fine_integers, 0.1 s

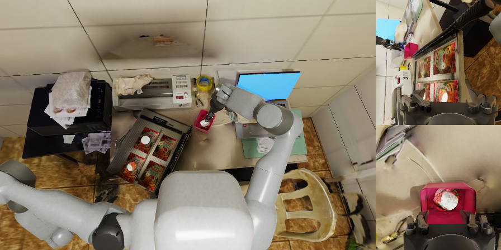R 590 -143 104, 9 19 -98, -89 45 0, 65. L 155 341 128, 62 -59 -52, -49 22 -84, 89. Camera 41 -11 1234, 40 -1 -92, -1 -100 1
58962,-14340,10366,-15542,25158,1640,6491,15474,34122,12774,-11918,21966,-13371,8852

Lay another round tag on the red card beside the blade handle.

59070,-14250,8629,-15550,25148,1622,6561,15452,34129,12763,-11909,21964,-13369,8900
